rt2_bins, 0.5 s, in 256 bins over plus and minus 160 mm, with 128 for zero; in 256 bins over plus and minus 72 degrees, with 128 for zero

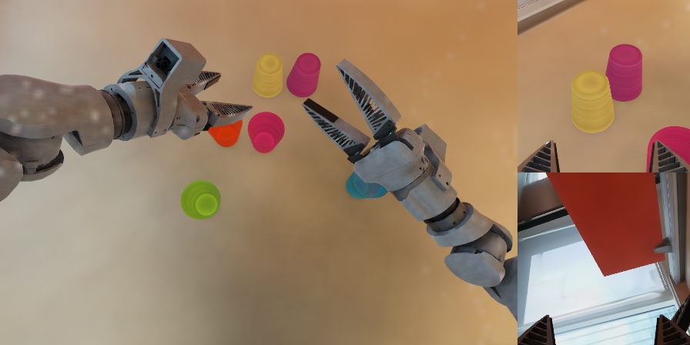R 514 -65 238, 73 67 14, -10 31 -95, 85. L 567 86 132, 47 -54 -70, -76 -65 -1, 80. Camera 298 61 626, 23 -5 -97, -4 -100 4

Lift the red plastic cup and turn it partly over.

0 128 128 128 128 128 128 75 90 161 120 128 128 119 47
